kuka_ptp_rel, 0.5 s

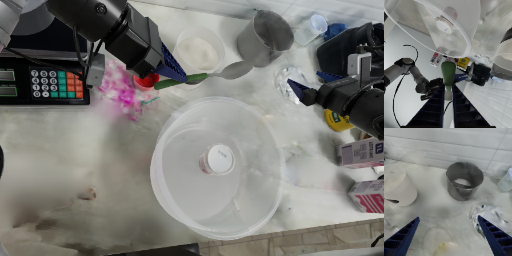R joints 1 -49 -12 -127 -52 61 -85, 434 -309 204, 77 24 -60, 29 -96 -1, 103. L joints -56 45 -26 -73 117 92 -42, 375 49 276, -30 -79 -53, 90 -5 -43, 14. Camera 152 196 708, 26 -33 -91, -8 -94 32

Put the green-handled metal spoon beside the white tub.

L: PTP_REL {A1 -3.97, A2 -6.55, A3 -5.73, A4 5.67, A5 -9.68, A6 -6.74, A7 5.30}
L: GRIP(0.1)
